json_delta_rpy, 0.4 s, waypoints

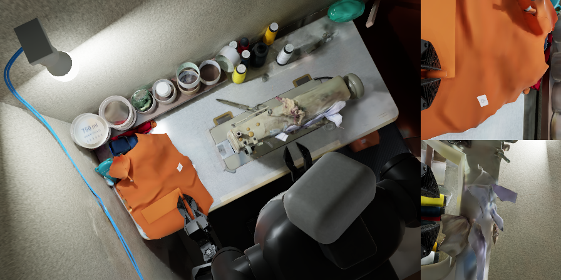R 188 -126 108, 91 5 41, 0 -99 11, 33. L 196 306 23, 84 8 -53, 9 -100 -1, 9. Camera 248 165 1269, 8 -4 -100, -44 -90 0

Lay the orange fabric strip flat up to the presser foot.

{"right": {"rotation": {"roll": -0.1, "pitch": 0.0, "yaw": 0.0}}, "left": {"position": {"x": -0.2, "y": -4.0, "z": 5.1}, "rotation": {"roll": -0.1, "pitch": 0.0, "yaw": 0.0}, "grip": 0.03}}
